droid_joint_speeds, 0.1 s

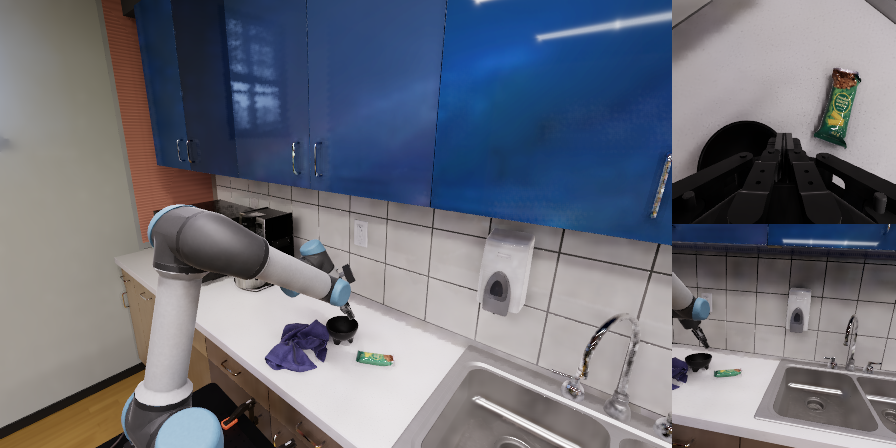R joints -176 -74 109 -146 -108 42, 612 96 138, 36 -28 -89, -66 -75 -3, 1. Camera -179 -533 751, 72 64 -27, 66 -75 0

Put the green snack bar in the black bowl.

[-0.70, 0.20, -0.25, 0.93, 0.75, 0.16, 1.00]
